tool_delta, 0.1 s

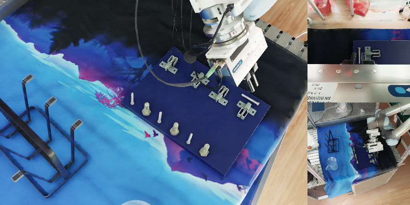R 274 656 423, 51 77 -38, -60 0 -80, 12. Camera 725, 5 87 49, 100 -5 0

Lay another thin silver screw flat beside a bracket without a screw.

R510515481500501500507
